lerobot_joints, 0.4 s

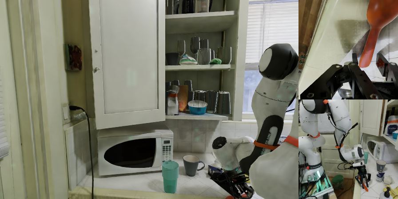R joints -75 23 33 -142 -95 143 144, 317 -350 14, -11 -52 -85, 98 -21 1, 38. Camera -71 447 573, 85 -52 -11, -52 -85 -1
{"j1.pos": -75.1, "j2.pos": 22.6, "j3.pos": 32.9, "j4.pos": -142.1, "j5.pos": -94.7, "j6.pos": 142.5, "j7.pos": 143.8, "grip.pos": 43}

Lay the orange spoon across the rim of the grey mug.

{"j1.pos": -75.0, "j2.pos": 22.6, "j3.pos": 32.8, "j4.pos": -142.1, "j5.pos": -94.7, "j6.pos": 142.5, "j7.pos": 143.8, "grip.pos": 0}
